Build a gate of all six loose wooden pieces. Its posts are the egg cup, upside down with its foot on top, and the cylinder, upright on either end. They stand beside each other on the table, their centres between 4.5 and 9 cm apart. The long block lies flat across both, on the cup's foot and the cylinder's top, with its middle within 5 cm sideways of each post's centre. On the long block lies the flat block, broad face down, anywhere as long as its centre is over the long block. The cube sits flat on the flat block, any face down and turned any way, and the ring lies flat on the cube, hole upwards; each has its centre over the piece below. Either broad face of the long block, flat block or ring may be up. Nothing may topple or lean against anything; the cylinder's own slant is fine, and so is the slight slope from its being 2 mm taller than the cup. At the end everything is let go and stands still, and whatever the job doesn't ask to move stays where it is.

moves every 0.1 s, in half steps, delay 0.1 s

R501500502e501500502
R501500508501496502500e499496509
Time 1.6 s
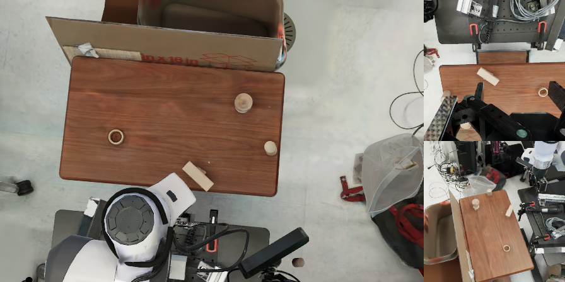C584 R472775235502600497401502510088e457689120

R503502516499492503500e498494520
R504504524498490505500e499490534
R507506532498486507500e499486545
R507506540499484509500e499486551
R511508545499482509500e499486558
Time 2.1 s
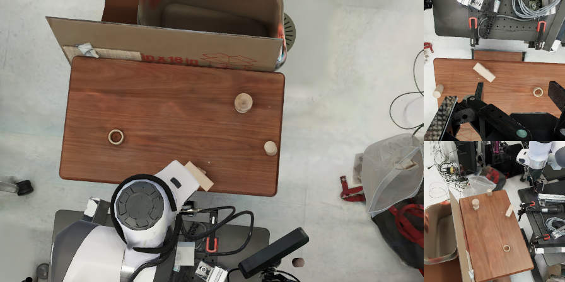C584 R474776242497600496400497497088e458686130

R511512551499478511500e503488569
R515516556500476513500e507490574
R518518559501474515500e512492578
R521522567501474516500e519496585
R524528570504472518500e522500588
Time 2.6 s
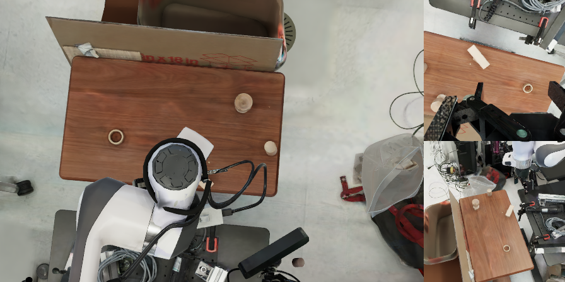C584 R478780256487599495404486476088e460685146

R529534571506472517500e528506588
R531538572508472518500e534512586
R534542573511470519500e540518586
R542548572514472521500e545524586
R545552569515474520500e550530582
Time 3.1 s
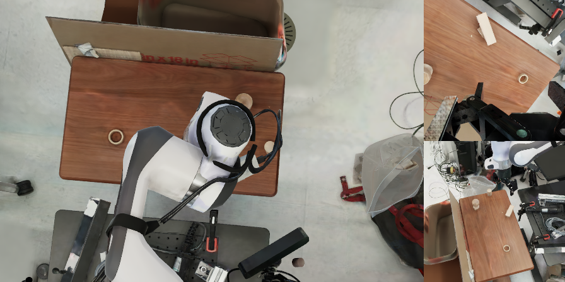C584 R489793276470596498419474447088e471689170

R543554568517474519500e555536574
R546556567519474519500e560542570
R549560563521476518500e561546566
R550562559523478517500e561550559
R552560552525480517500e561552549
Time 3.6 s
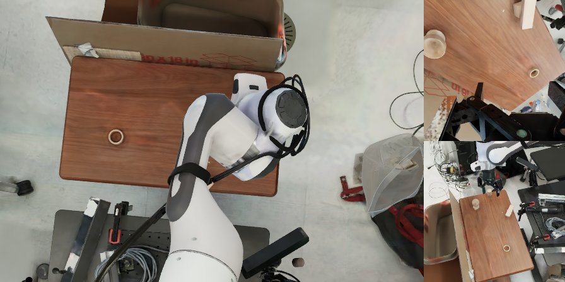C584 R501808290456590506436474428088e484699186

R552558547526482514500e561554542
R553558543525486512500e559556535
R549556538525488510500e555556530
R547554532525488510500e551554525
R544550529522490509500e547552520
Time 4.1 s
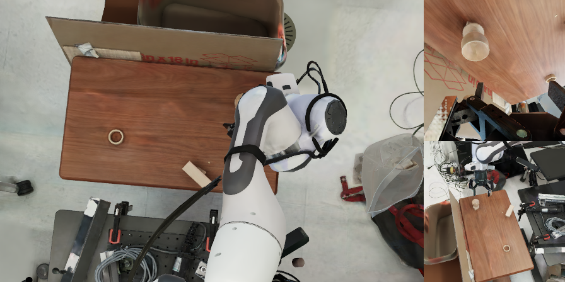C584 R516825300445581520450487414088e499714195

R542544524522494507500e541548515
R536538519518494504500e535540509
R531532515516496503500e527534505
R524526513514496504500e523530505
R516518509511498502500e516522503
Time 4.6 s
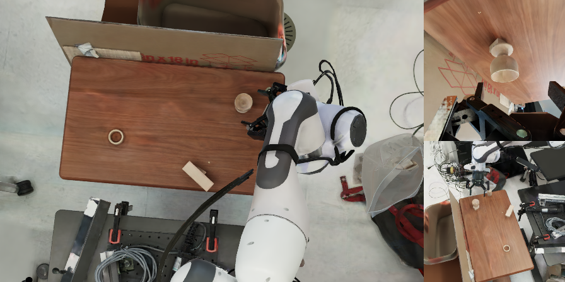C584 R524834304441576528454498411088e507722197

R508510506e509510501
R501500504e502502499
R499498504
hold
hold
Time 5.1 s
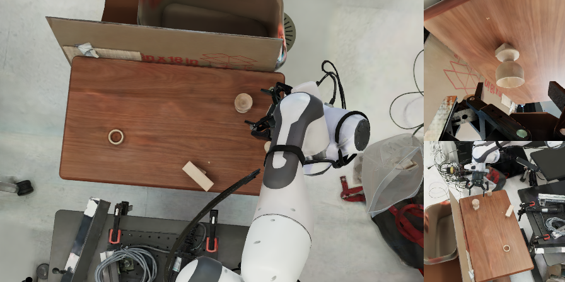C584 R526835304441575530454499411088e509725198

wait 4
R489512506500500500484
R479526512500500500484
R472538518500500500487
R474534517
R485518512
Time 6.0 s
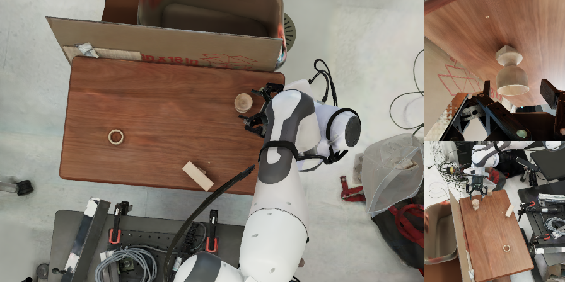C584 R520842307440575530454499411071e508728200

R490512508
R487514506
R489512506
R495506504500500500460
R503498501502500499460
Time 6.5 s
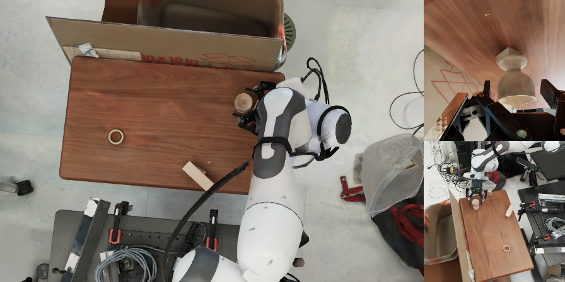C584 R518844308441575530454499411063e508730202

R502498499500500500460
R499498498500500500460
R499492498500500500460
R499484498500500500460
R499476498500500500460
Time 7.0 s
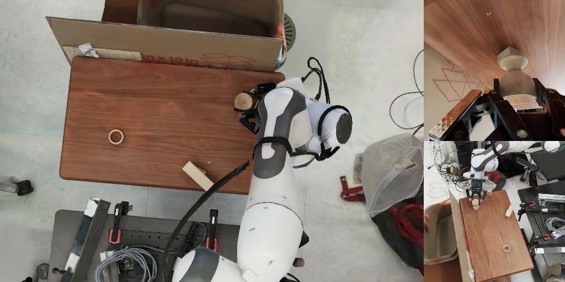C584 R518843309441575530454499411048e508729202

R499474498500500500460
R499484498
R499496498
hold
hold
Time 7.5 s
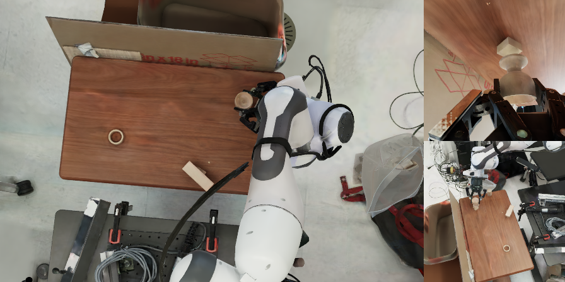C584 R518840308441575530454499411048e507726201

hold
hold
R496494501498498494490
R489490499494498487490
R478490499487494475490
R472494499484492467490
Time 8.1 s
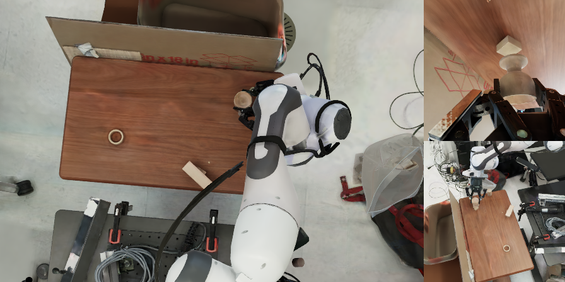C584 R517838308447581526457500410047e503724202

R472502499484492465490
R475506496484492465490
R478508493484494465490
R478504497486494465490
R476504498486492465490
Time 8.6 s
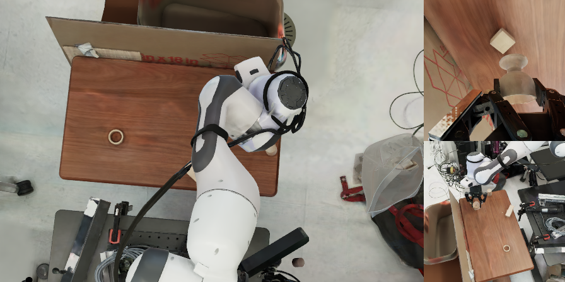C584 R509839309473596510464500407047e489718206

R478506497485492463490
R480508496487492462490
R478506497489492463490
R478506497489492463490
R480506498489492463490
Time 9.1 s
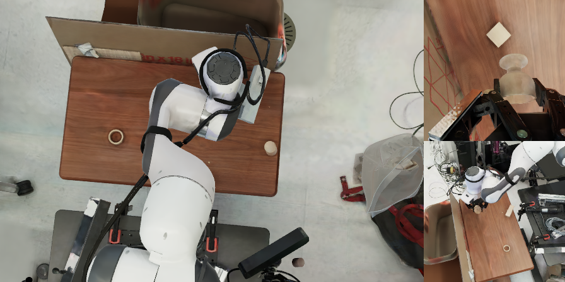C584 R503840308505600498472500404047e474716209

R478508499491492463490
R478510499491494463490
R479510501491494461490
R477510502491492461490
R478512503493492462490
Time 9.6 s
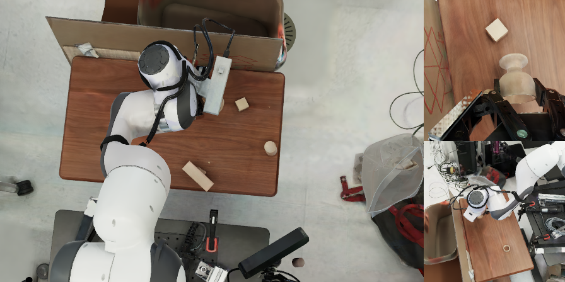C584 R496843308538592491479499402047e459720213

R482512502493492462490
R482514502495492461490
R480516505496494465490
R488512502497496480490
R499508503498498488490
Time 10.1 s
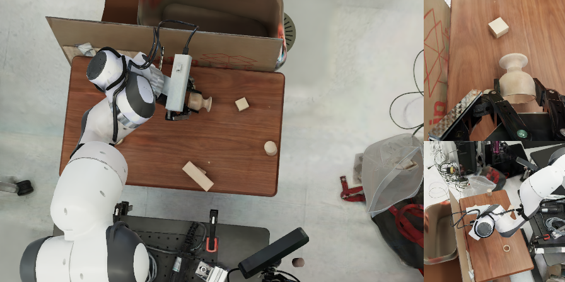C584 R489847308563577491486500401047e445727216

R504508505501498489490
R494516502501498489490
R492516501499498490490
R501508502
R504506505
